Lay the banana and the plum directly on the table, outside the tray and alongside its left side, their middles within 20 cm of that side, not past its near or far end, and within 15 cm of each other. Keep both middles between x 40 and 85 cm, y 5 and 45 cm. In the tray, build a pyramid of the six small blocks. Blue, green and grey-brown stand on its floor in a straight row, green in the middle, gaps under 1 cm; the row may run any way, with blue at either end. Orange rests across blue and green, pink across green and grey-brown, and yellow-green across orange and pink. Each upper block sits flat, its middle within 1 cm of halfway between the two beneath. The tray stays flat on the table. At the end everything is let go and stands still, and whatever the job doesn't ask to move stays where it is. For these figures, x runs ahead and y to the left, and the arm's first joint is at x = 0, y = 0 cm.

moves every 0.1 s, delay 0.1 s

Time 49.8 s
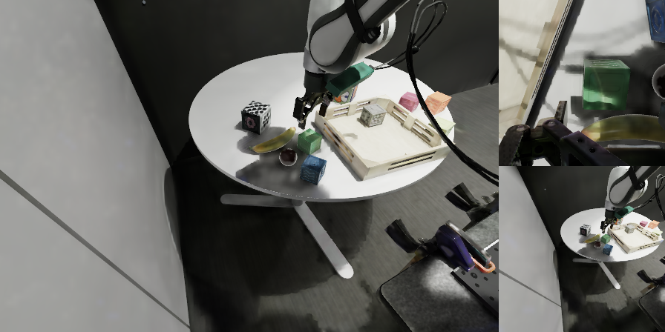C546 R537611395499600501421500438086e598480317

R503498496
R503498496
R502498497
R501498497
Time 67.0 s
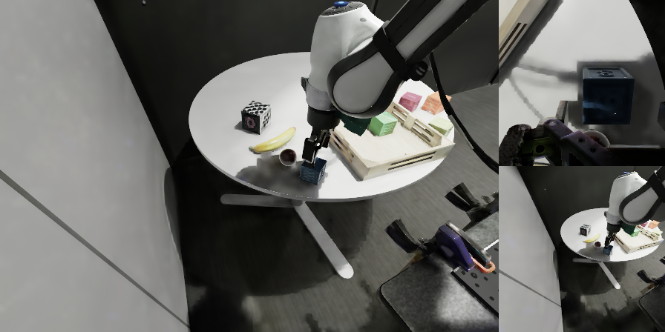C546 R536620363501600499442500419085e598474308

R496533504
R495520506
R493510507
R493506508
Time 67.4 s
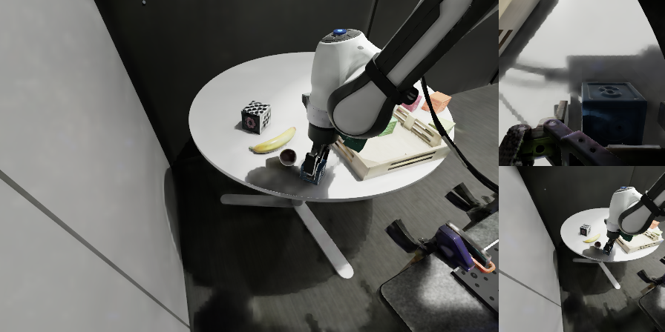C546 R537627362501600499442499418085e595477312

R493505508
R494506506
R496506504500500500460
R497505502500500500460
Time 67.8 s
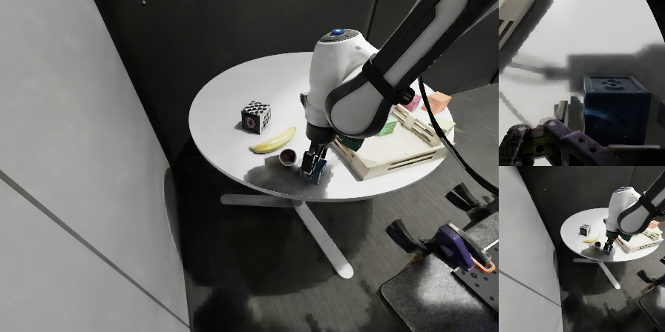C546 R535627364500600500442500418083e594478312

R499503501500500500460
R500500500500500500460
R501499499500500500460
R501498499500500500460
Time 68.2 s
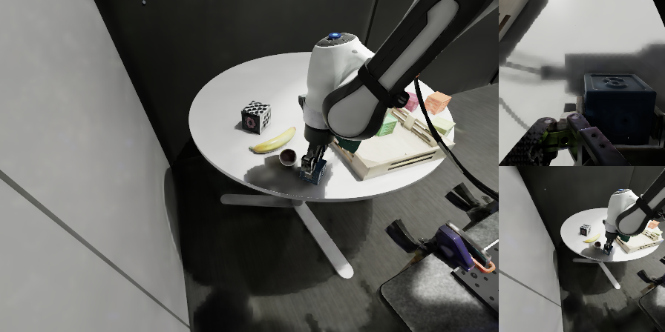C546 R535629365500600500442500418052e594479313

R504490498500501500460
R508481497500501500460
R519463504500505500460
R531446509500509499490
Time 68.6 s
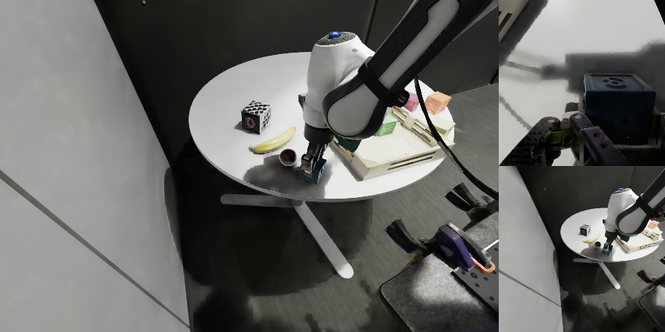C546 R534627366499600501442500419052e596477312

R553434514499514499490
R568427516498518499490
R584435517497522500490
R592445517497524500490
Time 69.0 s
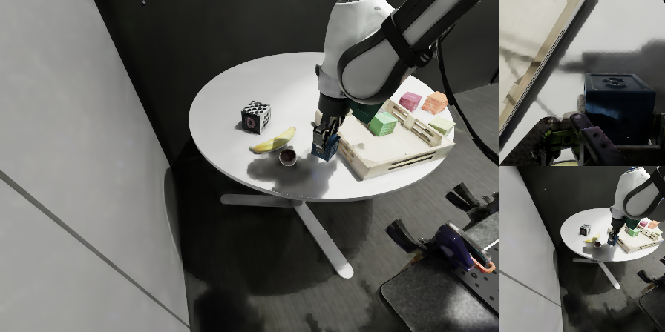C546 R549609376500600503429502429052e605469307

R596465517497525500490
R596481517497525501490
R591492515497525501490
R585497515496525501490
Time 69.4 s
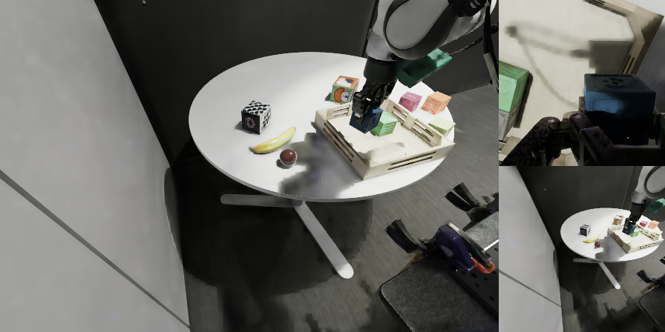C546 R578601387501600503413502450052e616464302

R573497513497522502490
R563496512497520502490
R544504509497516502490
R530513507497512502490
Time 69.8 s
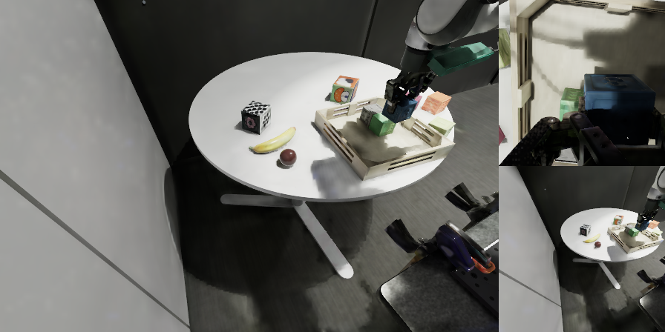C546 R601601394502600502405502469052e620464304

R513530503497507502490
R503544502498504502490
R498552502499502502490
R496555501
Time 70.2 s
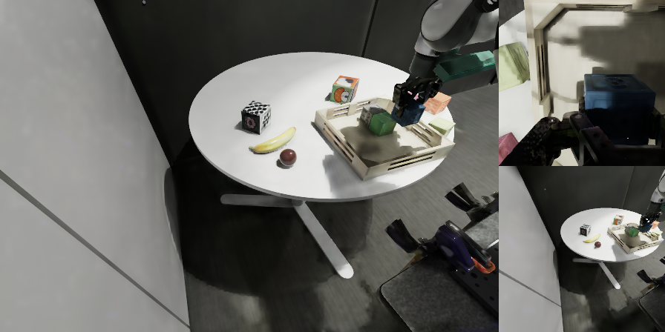C546 R605610394502600501403502475052e620467310

R496547499
R496537498
R497523498
R497513499
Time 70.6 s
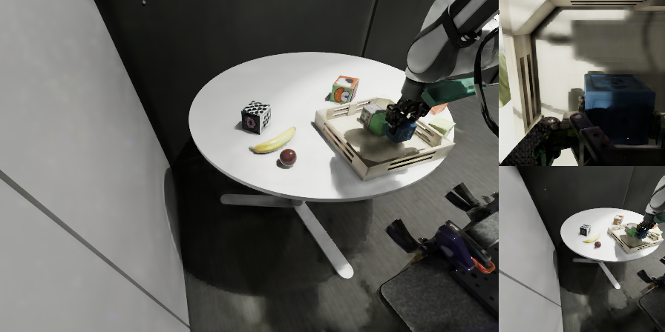C546 R605623393503600500403503476052e616472317

R497505500499499503490
R497501500499499503490
R497500500499499503490
R497500499499499503490
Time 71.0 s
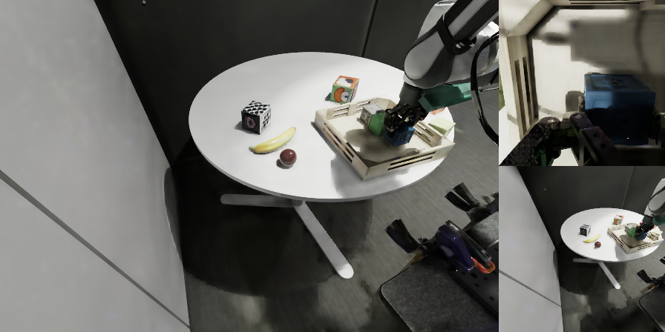C546 R605624394503600501403503476052e616473319

R497500499499499503490
R498501498499499503490
R498500499
R499500499
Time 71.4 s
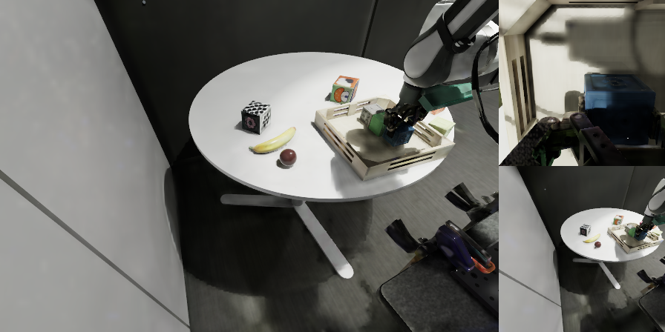C546 R604624394501600500403501475052e616473319

hold
hold
hold
hold
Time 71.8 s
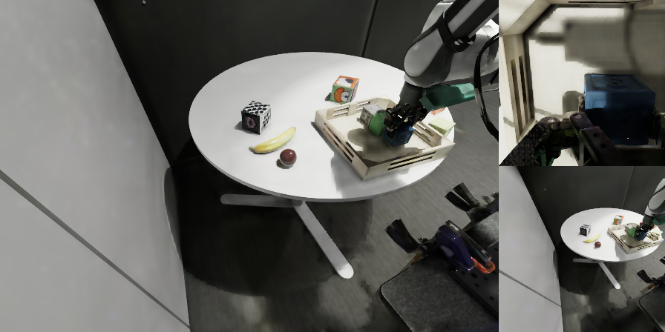C546 R604624393500600500403500475052e617473319

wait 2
R500500503
R499500506
R499501507
R499503507
R500505504
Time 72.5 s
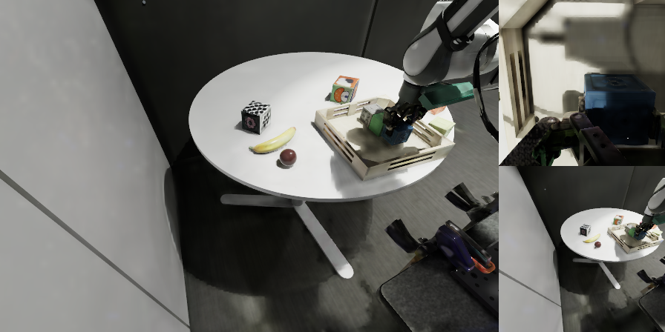C546 R604624395500600501403500475052e617473319

R500506502
R501505501
R501504501
R500502501
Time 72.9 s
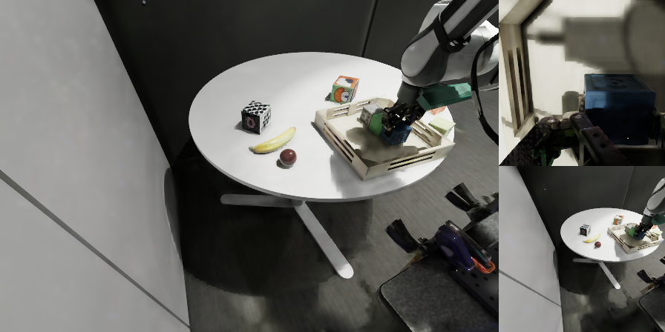C546 R604625396500600500403500475052e616474320

hold
hold
hold
hold
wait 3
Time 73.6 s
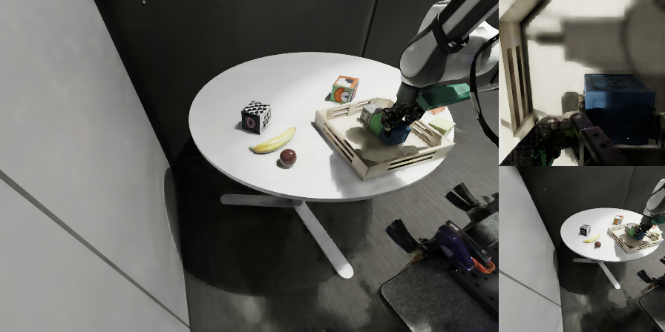C546 R604626396500600500403500475052e616475321

hold
hold
hold
R501500499500500500534
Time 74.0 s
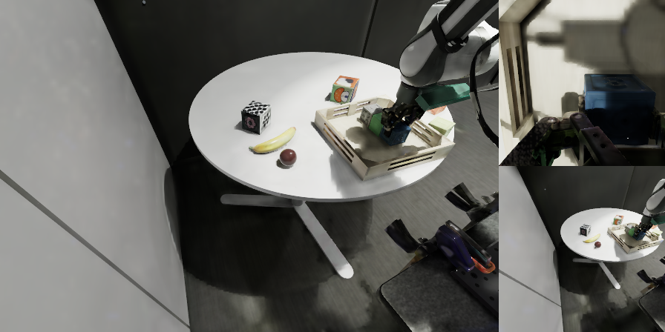C546 R604626396500600500403500475052e616475321

R501500499500500500534
R501500499500500500534
R500500499500500500528
R500500499500500500519
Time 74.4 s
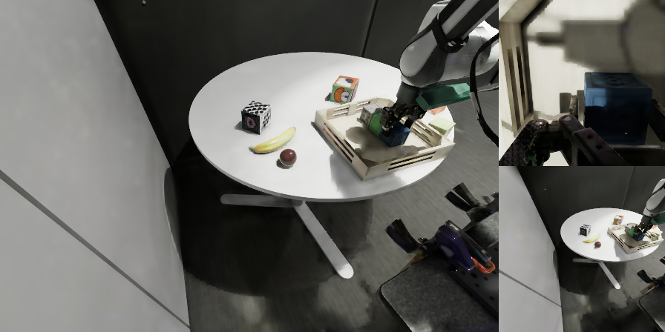C546 R604626396500600500403500475075e616475321

R500500499500500500511
R501492497
R501484495
R501467494
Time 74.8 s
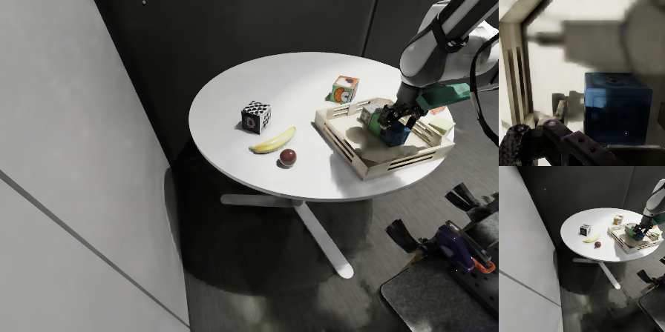C546 R604625396500600499403500475085e617474320

R502452494
R507444501501498500500
R513443508501496499500
R525458524501491499500
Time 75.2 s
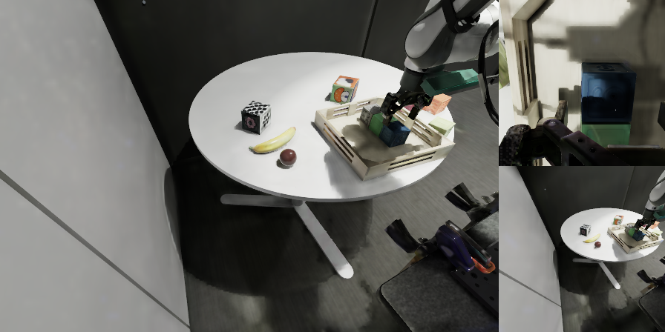C546 R603613398499600499403498474085e619470315

R535473539501487498500
R546487555500483498500
R553497566500481497500
R555504573500479497500
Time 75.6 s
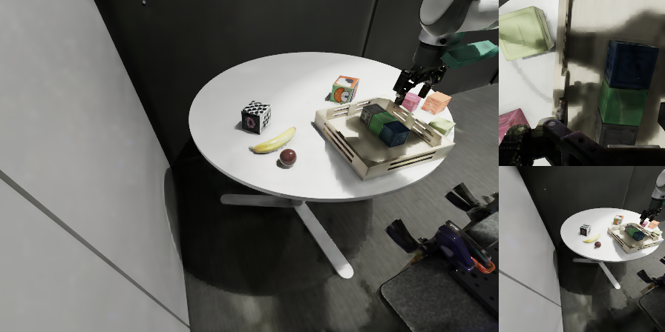C546 R614604409498600500408498461085e623470316

R554508577500478497500
R549515575499479497500
R544520573499481497500
R532525558499485498500
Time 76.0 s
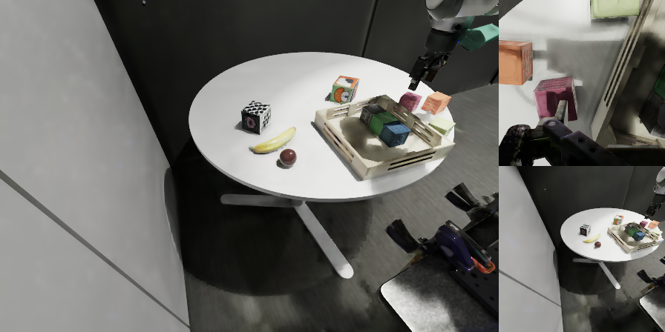C546 R631605429498600500418499443085e628478327

R523528544500488498500
R512522528500492498500
R505514517500495498500
R501505510500497498500
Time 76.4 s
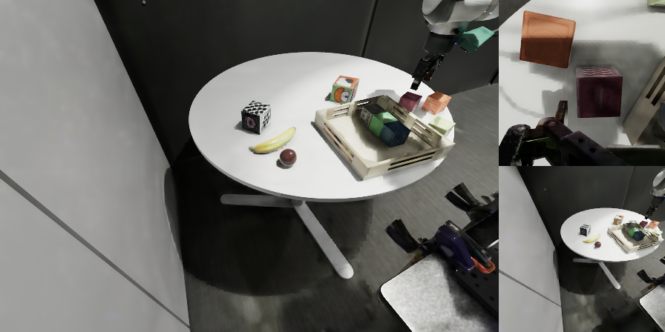C546 R637612438498600500423498436085e631487335

R500500507500498498500
R501498505500498498500
R502499504500498498500
R502501503
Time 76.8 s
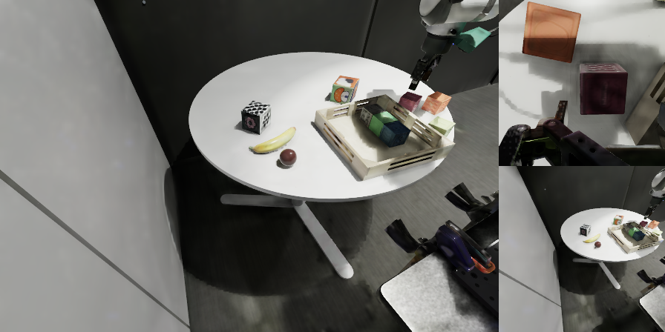C546 R636612439499600500424499435085e631489336

R501502502
R501502501
hold
hold
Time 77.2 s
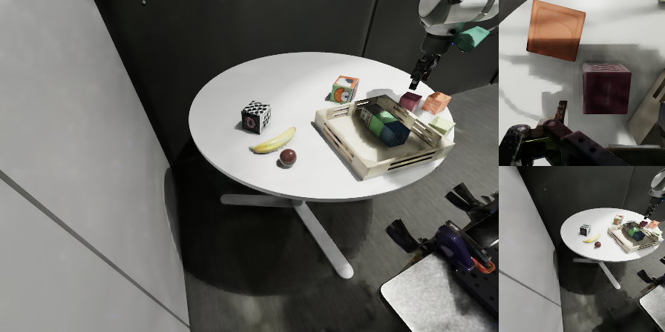C546 R637612440500600499425499434085e631489337

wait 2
R500508502
R500516504
R500531505
R500543505
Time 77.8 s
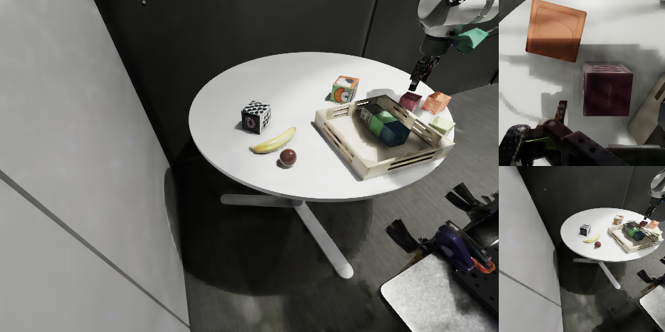C546 R637615440500600498425499434085e631491338

R500543503
R500540501
R500525502503501500500
R499512504503501500500
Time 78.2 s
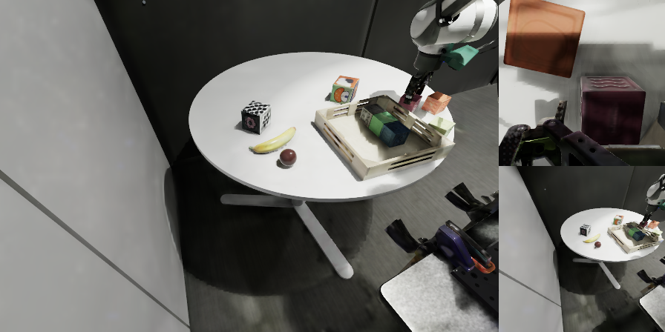C546 R637628438500600497425498434085e631497341

R499502506503501500500
R499498506504501500500
R499498506503501500500
R500499504503501500500
